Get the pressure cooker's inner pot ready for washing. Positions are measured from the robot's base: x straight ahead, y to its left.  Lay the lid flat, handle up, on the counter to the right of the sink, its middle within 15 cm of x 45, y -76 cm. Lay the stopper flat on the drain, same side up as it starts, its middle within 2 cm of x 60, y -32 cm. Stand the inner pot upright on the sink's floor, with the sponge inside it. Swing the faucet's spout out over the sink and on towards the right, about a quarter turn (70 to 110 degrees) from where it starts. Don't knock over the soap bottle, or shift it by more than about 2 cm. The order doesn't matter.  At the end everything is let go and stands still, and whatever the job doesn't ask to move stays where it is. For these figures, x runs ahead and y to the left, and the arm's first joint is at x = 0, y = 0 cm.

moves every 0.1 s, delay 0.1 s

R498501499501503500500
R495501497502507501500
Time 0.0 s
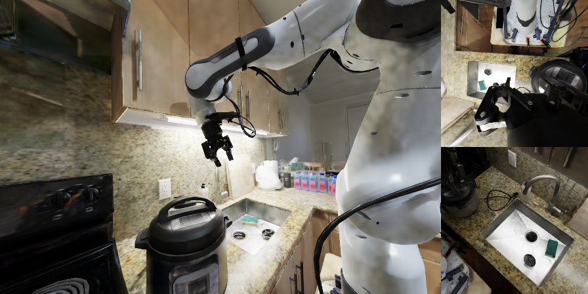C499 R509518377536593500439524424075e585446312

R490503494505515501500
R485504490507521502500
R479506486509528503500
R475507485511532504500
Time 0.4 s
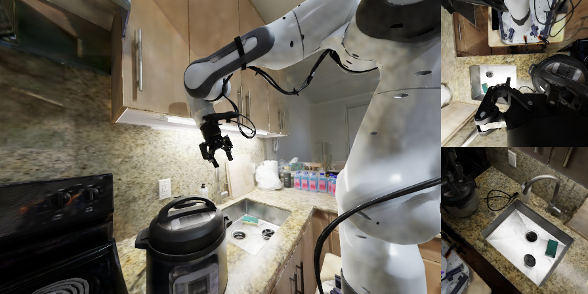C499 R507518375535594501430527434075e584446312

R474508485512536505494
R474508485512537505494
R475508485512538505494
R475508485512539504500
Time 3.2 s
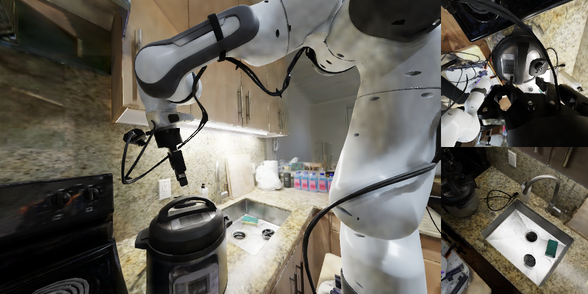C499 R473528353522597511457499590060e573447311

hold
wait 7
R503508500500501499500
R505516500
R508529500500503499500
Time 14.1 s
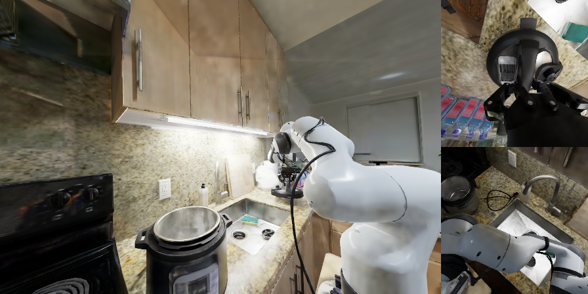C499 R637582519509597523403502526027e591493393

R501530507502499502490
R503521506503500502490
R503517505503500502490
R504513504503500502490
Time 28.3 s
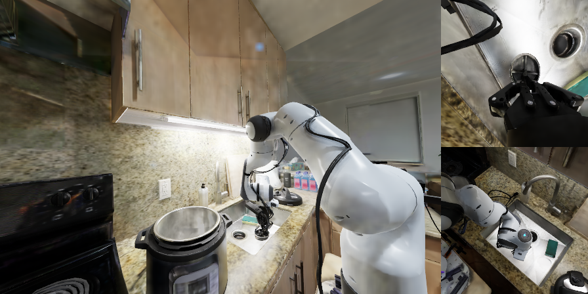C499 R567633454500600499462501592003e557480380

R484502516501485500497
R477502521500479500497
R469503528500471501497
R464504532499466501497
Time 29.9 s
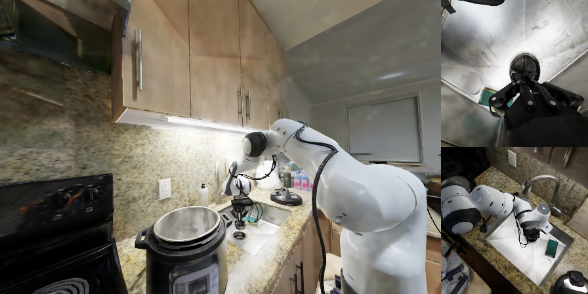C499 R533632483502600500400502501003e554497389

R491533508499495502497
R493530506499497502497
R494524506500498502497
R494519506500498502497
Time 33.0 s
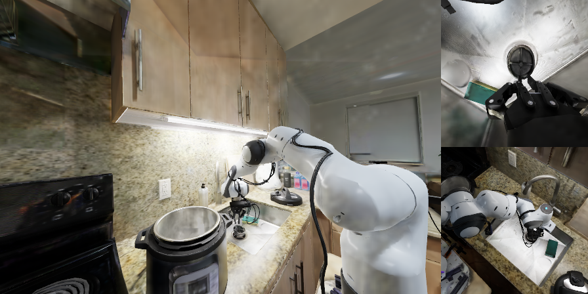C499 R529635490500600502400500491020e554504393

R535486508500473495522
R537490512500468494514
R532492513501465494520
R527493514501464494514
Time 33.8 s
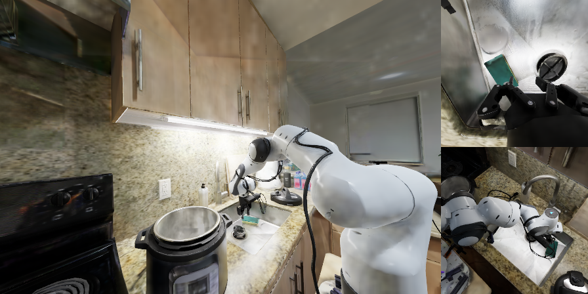C499 R547631499508599509427512433061e563503395

R518503518504467496513
R515505516503470496506
R517512518502479498505
R519518521502488499500
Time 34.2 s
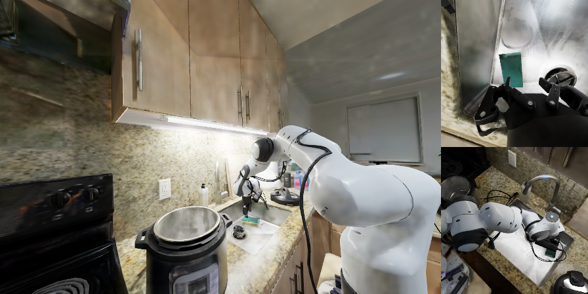C499 R554631504509598515453517414074e567504396

R518522521502494500500
R515523519502497500500
R507518515
R501512511
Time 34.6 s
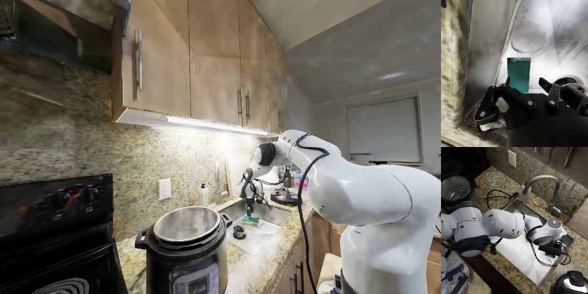C499 R560635507509598516459518411074e570509398

R497506508
R496503506
R497502505
R498502504
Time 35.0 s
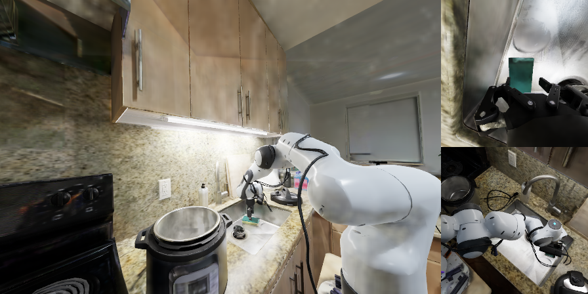C499 R560637509509598516459518411074e570512399

R499502503
R499502502
R500502502
hold
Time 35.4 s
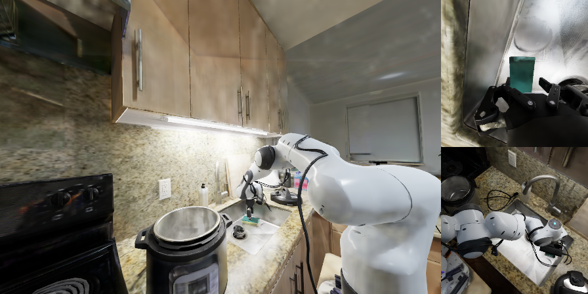C499 R560637510509598517460519410074e570513399

hold
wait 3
R500505500
R499510501
R499514503
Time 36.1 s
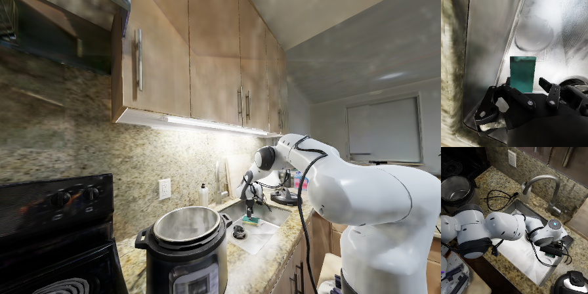C499 R560638510509598517460519410074e570514399

R499517505
R501515507
R502513508
R503510509
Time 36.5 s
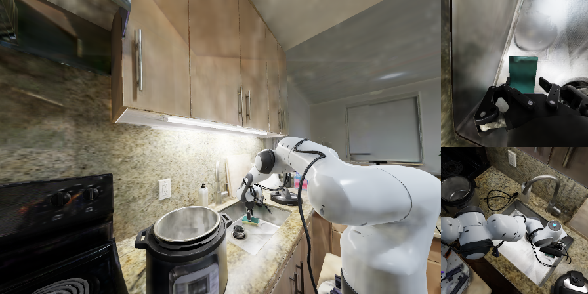C499 R560642511508598517460519410074e571518400

R503509509
R501509506
R500511503
R499510501497499500500
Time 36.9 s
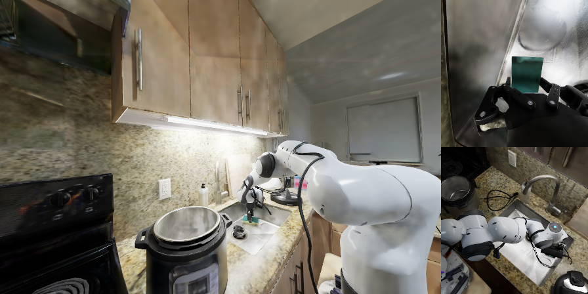C499 R561645513508598519460521411074e571523400

R499509499496499501500
R499505499495500501500
R500503499495500502500
R499501499496500501500
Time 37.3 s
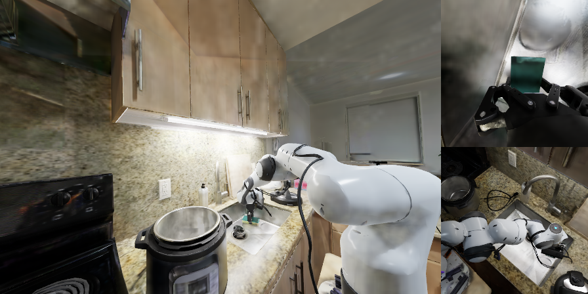C499 R561647514508598517461519410074e572526400

R498501498496500501500
R497501497497500501472
R497500496497500501472
R497500497498501501474
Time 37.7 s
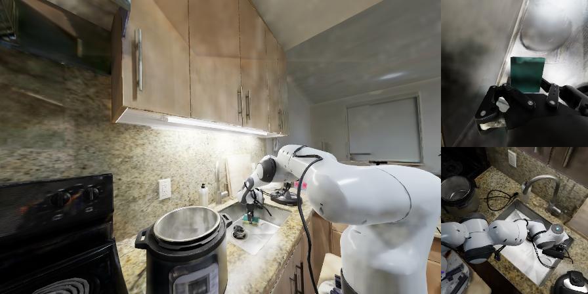C499 R561647514507599516461517410068e572528400

R497501497498501501482
R498501498499501501482
R499501498499500500482
R498496497
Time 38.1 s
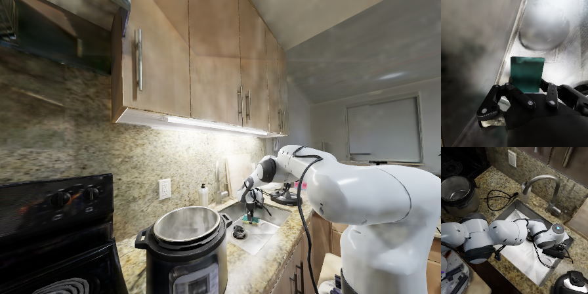C499 R561647514507599514460516410064e572528400

R498491497
R497486496
R497481495
R496472492
R496465489
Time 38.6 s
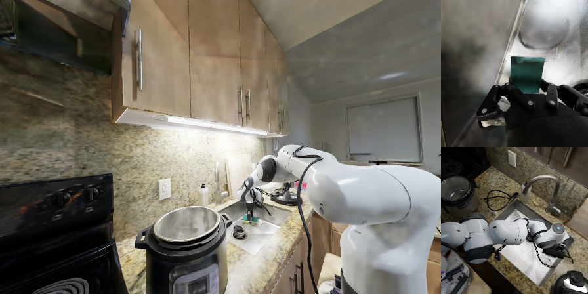C499 R560646514506599515460516410064e572527400

R496456485
R496450482
R497452480
R498458479
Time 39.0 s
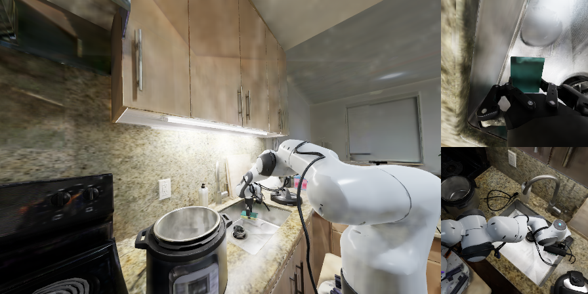C499 R558635515505599516461516409064e572519400

R500471479
R502482481
R503490483
R503493485
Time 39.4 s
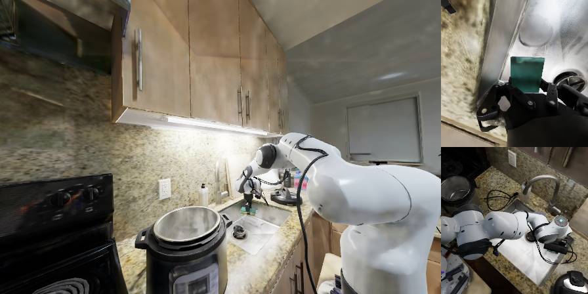C499 R557629513505599515461516409064e572512399

R503493487
R503491488
R503492489
R503497489
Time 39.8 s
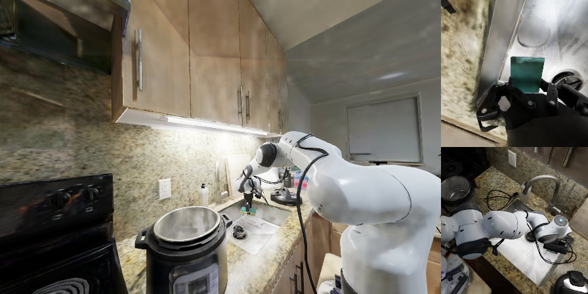C499 R557628512506599514461515409064e572510398

R503503489
R503508491
R502510495
R501507499
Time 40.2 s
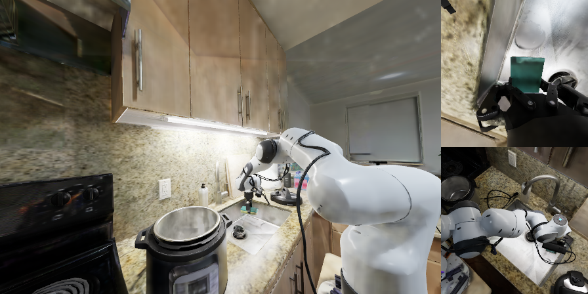C499 R558626510506599513460515409064e572506397

R500503502
R499501504
R499500505
R500500504
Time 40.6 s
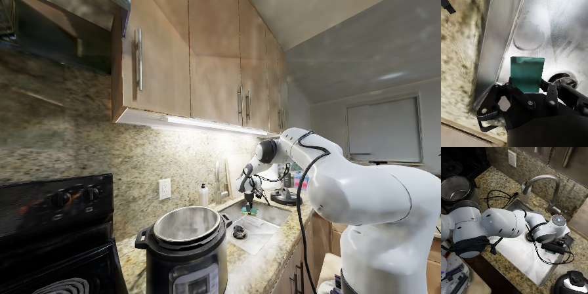C499 R558627509507599513460515409064e571506397

R500500504
R500500504
R500500504
R500501504
R500502503
R500503502
R501503501
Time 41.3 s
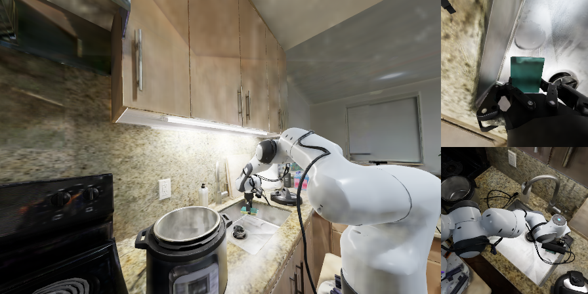C499 R558627510507599514460516410064e571506397

R500503500
hold
hold
hold
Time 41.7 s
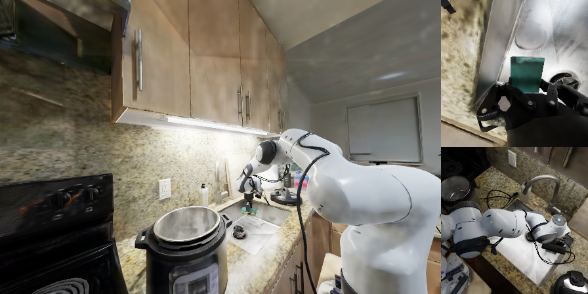C499 R558628510507599514461516409064e571507398

hold
hold
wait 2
R501493493
R501487487499502501490
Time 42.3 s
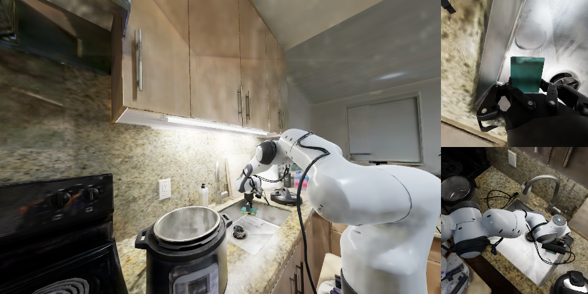C499 R558628510507599514460516409064e571507398

R502473474499503501490
R503459461498504501490
R504443444498505502490
R505432432498505502490
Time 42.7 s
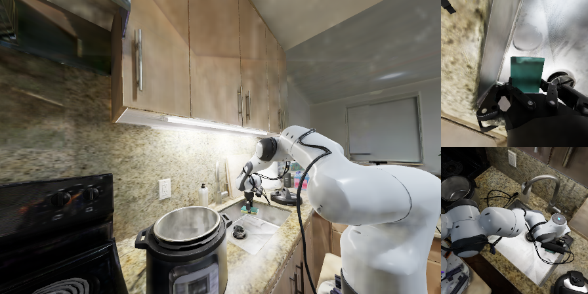C499 R558623507507599513458515411064e571501395

R506426422498506503490
R507425416498506503490
R505427411498507504490
R503429409497507504490
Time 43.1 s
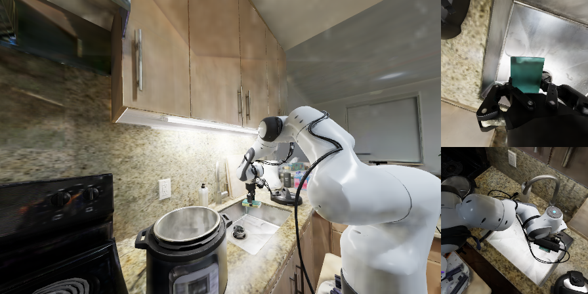C499 R560604493508599511453513413064e573480385

R497432407497507505490
R492434406497507505490
R485438406497507505490
R480441406497507504490
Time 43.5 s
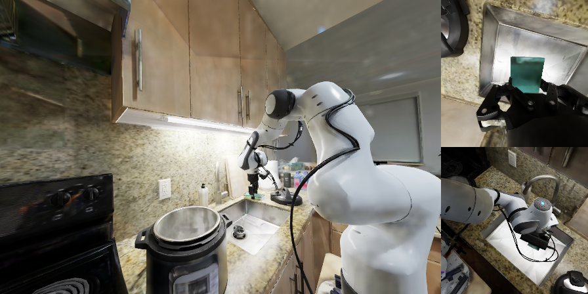C499 R559584474507599508447510416064e574462366

R473445407498507504490
R467449408498506504490
R462454410499506504490
R459458412499506503490
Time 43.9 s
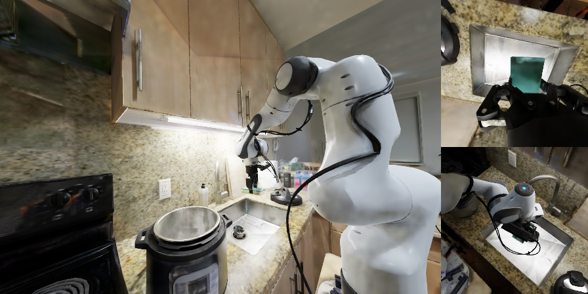C499 R551568452505600505442507419064e575451345

R456462414499506503490
R454465416499506503490
R454467418499506504490
R455468419500506504490
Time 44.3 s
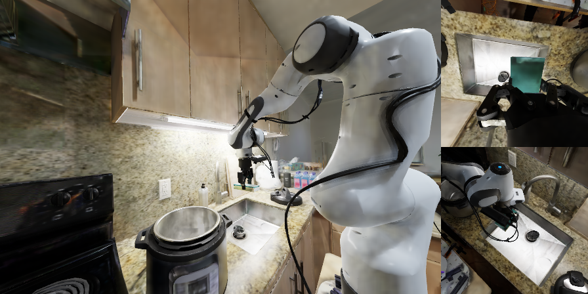C499 R537557430505600502438504422064e577446326

R455469421500506504490
R456470422500506503490
R455472423499507503490
R454475424499507503490
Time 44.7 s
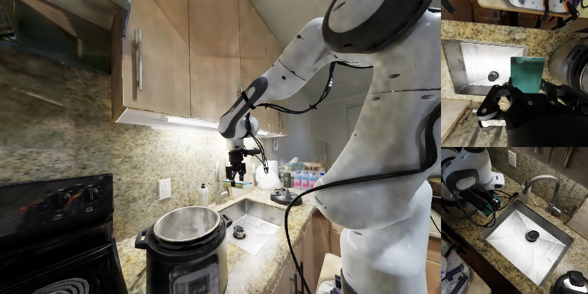C499 R521547409503600501434503425064e580446311

R452479426499505503490
R451484427500503503490
R449490429500502503490
R447494430500502502490
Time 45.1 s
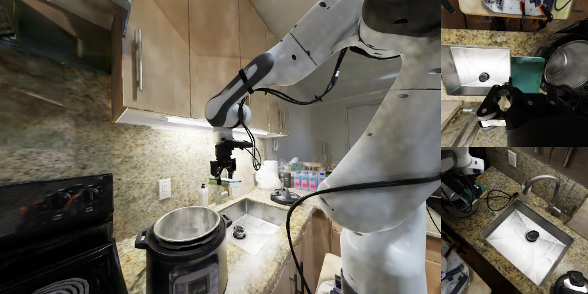C499 R505540388502600500431501428064e583448301

R448498435
R449499440
R456501450
R462502458498501502490
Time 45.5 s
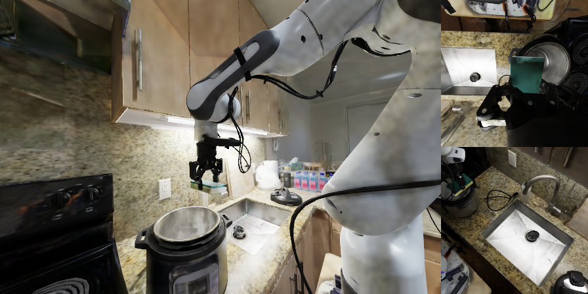C499 R490538369502600502431503428064e584449297

R466506465497501502490
R468509469497501502490
R472518476497501502490
R476526481498501503490
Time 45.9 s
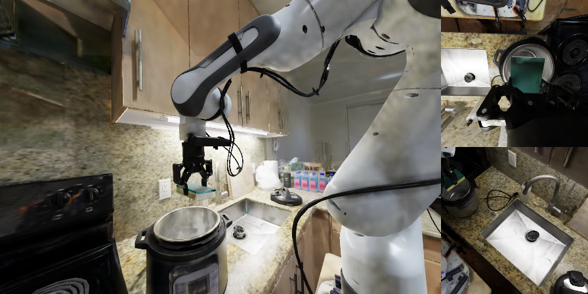C499 R481539358503600502430503428064e582449298

R483534489498501503490
R489539494498501503490
R494544497498501503490
R497546499499501503490
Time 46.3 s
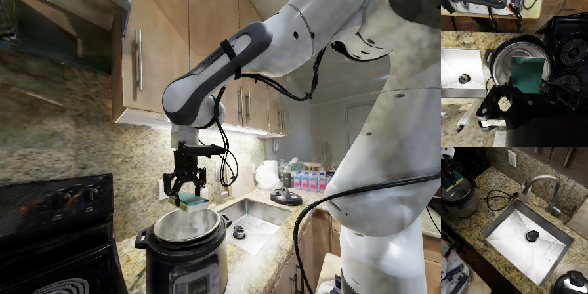C499 R477547354503600500431502428064e579448302

R499550499
R500552499
R501555500
R502555501
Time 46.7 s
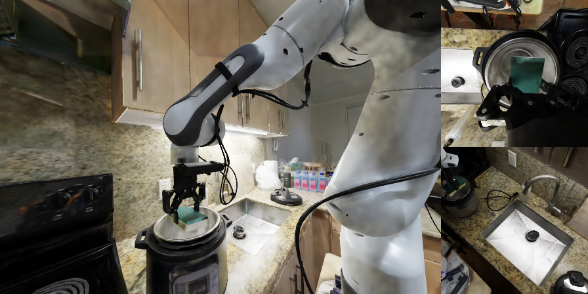C499 R476559353502600499430500428064e575447307

R503556503
R503556504
R503552505
R503548504
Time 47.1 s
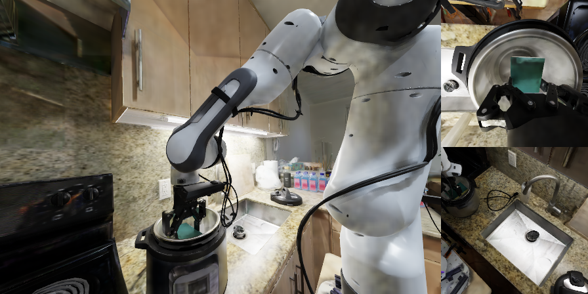C499 R476574353501600499430500428064e569447314

R502539504
R502531503
R502520503
R503511503
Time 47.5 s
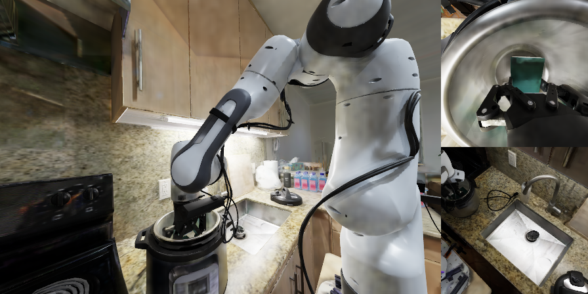C499 R475585353502600498430500428064e564448322

R504506503502501502514
R504502504502501502511
R504502504502500501511
R505502504502500501505
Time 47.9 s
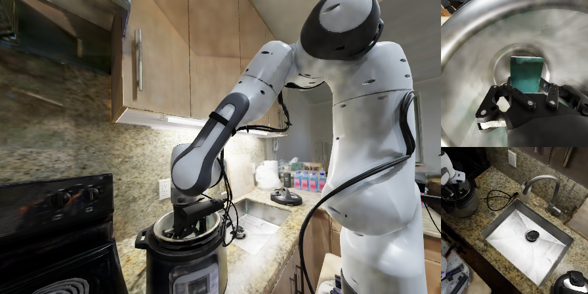C499 R475586353501600498430499429072e563448324

R505502503
R505502502
R504500501
R503499501
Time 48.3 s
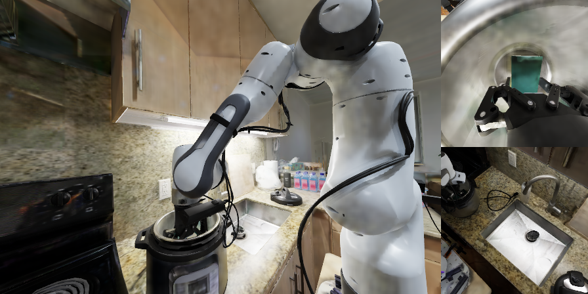C499 R476587354500600498430499429075e563448324

R502498501
R501497501
R501498501
hold
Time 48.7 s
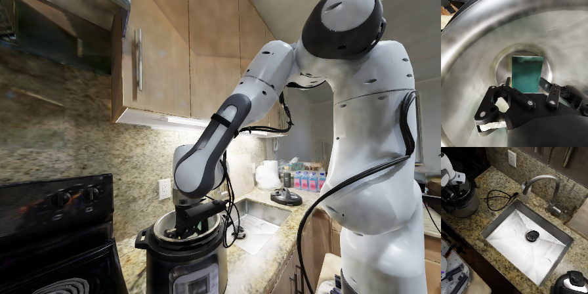C499 R476587354500600499430500429075e563448324

hold
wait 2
R500493499
R500485499
R500474499
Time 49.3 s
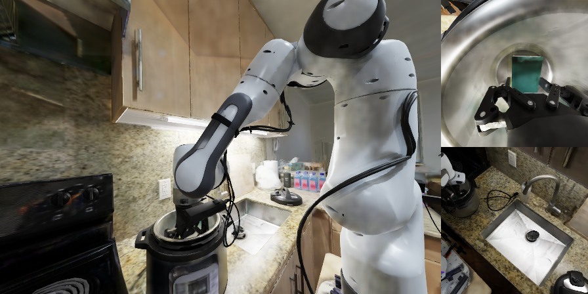C499 R476586354500600500430500429075e564448322

R500466498
R499454497499500500486
R498445496498500500486
R498436495498499500472
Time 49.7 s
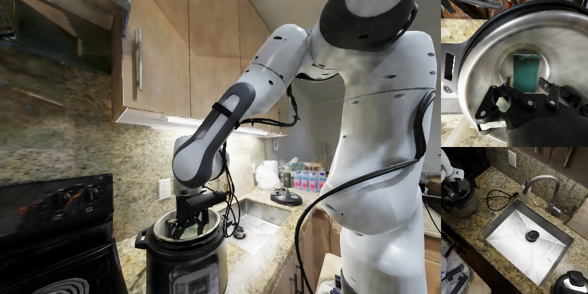C499 R477579355500600502429502429068e568447316

R498429494497499500481
R504432500497499501471
R511437505496499501477
R521456515496498501485
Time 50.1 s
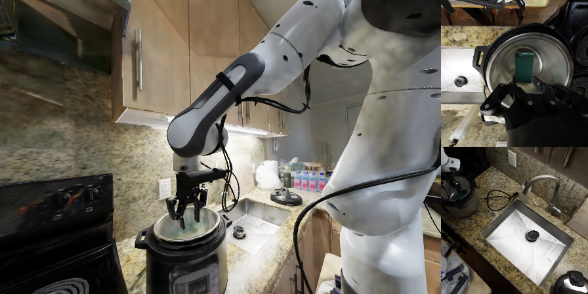C499 R478561357501600504429503430042e575447305

R529473522495498501493
R532487525495498501500
R534497526495498501500
R529501520495498501500
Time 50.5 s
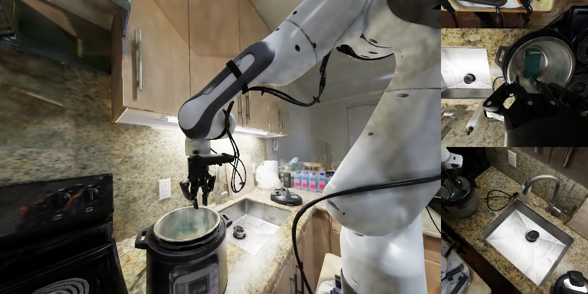C499 R486551366501600504429503430031e581448300

R524501515496499501500
R514500507496499501500
R507499501497498501500
R502498498497498501500
